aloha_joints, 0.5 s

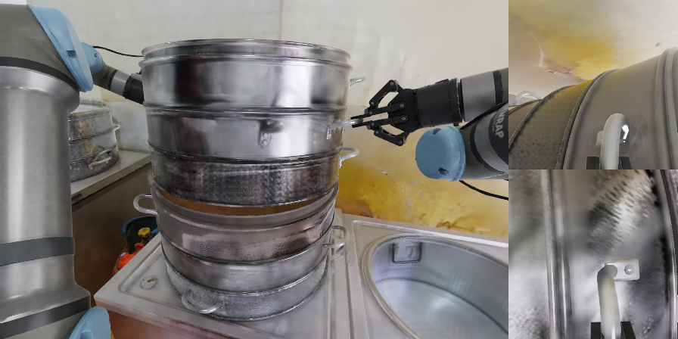R joints -72 -104 -110 6 136 73, 589 -97 460, 38 86 -34, -20 -29 -94, 11. L joints -54 -131 -52 -107 28 38, 800 479 425, 42 -80 -43, -7 -49 87, 12. Camera 9 -24 581, 88 25 -40, 27 -96 0
[-0.935, -2.282, -0.905, -1.870, 0.491, 0.662, 0.14, -1.250, -1.819, -1.927, 0.111, 2.373, 1.279, 0.13]

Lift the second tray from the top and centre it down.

[-0.934, -2.278, -0.909, -1.868, 0.491, 0.663, 0.50, -1.252, -1.816, -1.923, 0.094, 2.375, 1.279, 0.50]
